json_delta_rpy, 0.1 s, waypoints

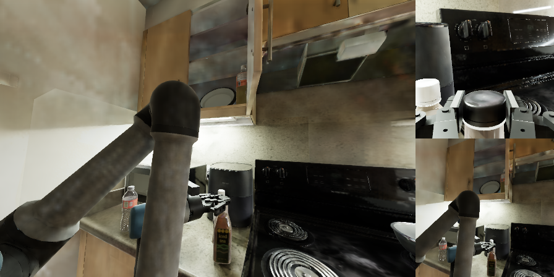R 478 -221 209, 82 -57 0, -57 -82 -1, 36. Camera -22 -349 400, 93 37 8, 36 -93 4

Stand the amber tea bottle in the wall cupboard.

{"arm": {"position": {"x": -0.3, "y": 0.3, "z": 38.6}, "rotation": {"roll": 0.1, "pitch": 0.5, "yaw": 0.0}, "grip": 0.00}}
